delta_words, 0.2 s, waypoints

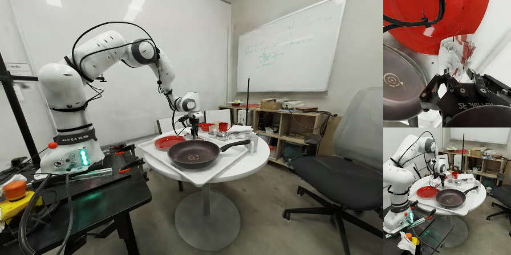R 9 373 998, 0 100 1, 30 -1 95, 57. Camera 414, -2 28 96, 100 5 0

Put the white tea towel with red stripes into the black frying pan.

R right 1 down 11 near 1 tipnear 1 ccw 1 close 41
